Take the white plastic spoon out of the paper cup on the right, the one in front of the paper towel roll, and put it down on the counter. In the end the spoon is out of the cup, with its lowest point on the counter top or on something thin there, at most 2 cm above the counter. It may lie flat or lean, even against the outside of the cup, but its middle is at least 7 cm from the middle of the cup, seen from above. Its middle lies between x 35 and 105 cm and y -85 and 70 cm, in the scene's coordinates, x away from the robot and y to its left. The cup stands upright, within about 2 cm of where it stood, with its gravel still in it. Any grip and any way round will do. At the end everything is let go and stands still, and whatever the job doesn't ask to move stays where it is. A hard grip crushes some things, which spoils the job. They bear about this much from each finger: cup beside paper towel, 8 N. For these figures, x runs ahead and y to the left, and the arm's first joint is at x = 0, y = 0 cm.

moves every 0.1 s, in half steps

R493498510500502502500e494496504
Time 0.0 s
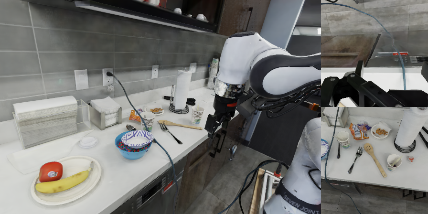C523 R567579381510598514425517436088e667487322

R478492537502510504500e475484515
R455484582505520510500e446470531
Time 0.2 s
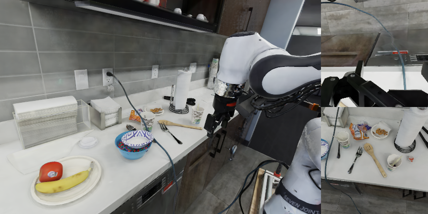C523 R566578383509598515424516437088e666487322

R434478643509532515500e411452555
R421476704511544519500e377440585
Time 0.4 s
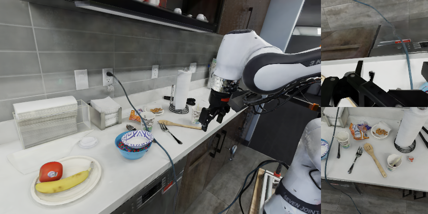C523 R562576392505598518418514444088e662484325

R424484760513554521500e351438616
R443496703509542513500e378452601
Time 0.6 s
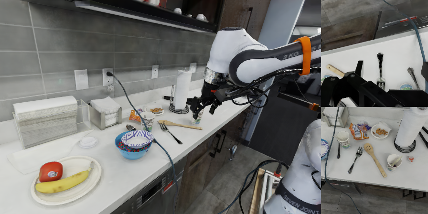C523 R557574410501598521411511455088e654481330

R459510734511548513500e373462623
R479520773517554515500e372476643
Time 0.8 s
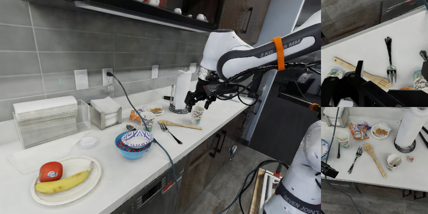C523 R555575426500597524407508466088e645478338

R488516718513542511500e404486615
R520530755515546511500e400498637
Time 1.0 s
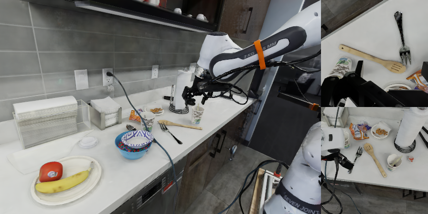C523 R556576444499596528403506477088e638476347

R549542779521550511500e405512653
R542532719518540507500e429514618
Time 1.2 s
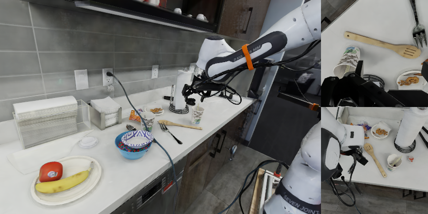C523 R560578463500594533401504489088e633477356

R569546730520540505500e431526630
R584554725522538505500e439536633
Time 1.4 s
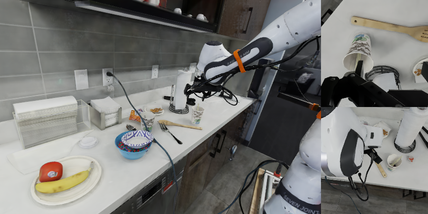C523 R565582478502593537400502499088e628478365

R602556724524538503500e449542631
R603556696520532501500e459544620
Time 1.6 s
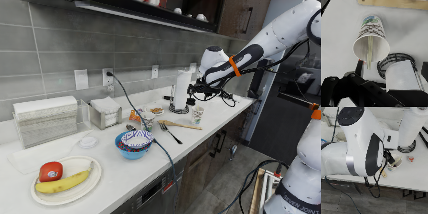C523 R574586494505591542400501509088e625481373

R576542642514524501500e471538593
R535522586510514501500e481526557
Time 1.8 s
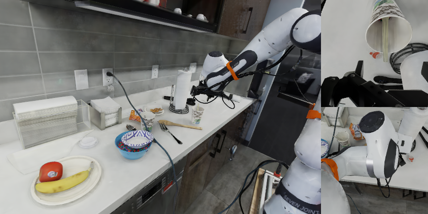C523 R581590504507589544401501515088e623483380

R506504544506506500500
R493492520
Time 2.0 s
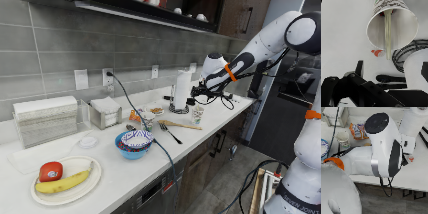C523 R582592507508589545401500516088e622484382

R493488512
R496490508
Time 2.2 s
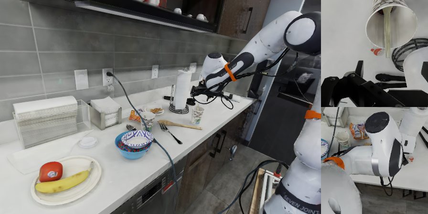C523 R581591507508589545401500516088e622485383

R496492506
R498494504
